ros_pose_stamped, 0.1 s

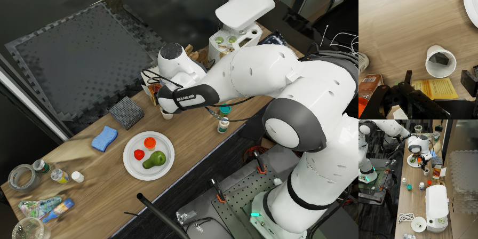R 557 130 125, 7 -1 -100, 14 99 0, 72. Camera 55 379 1046, 40 -23 -89, -50 -87 -1
pose: {position: {x: 0.5571, y: 0.1304, z: 0.1246}, orientation: {x: 0.070, y: 0.997, z: -0.004, w: 0.036}}
gripper: {position: 0.0724}

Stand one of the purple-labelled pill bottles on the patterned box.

pose: {position: {x: 0.5598, y: 0.0870, z: 0.1294}, orientation: {x: -0.011, y: 0.998, z: 0.009, w: 0.057}}
gripper: {position: 0.0728}
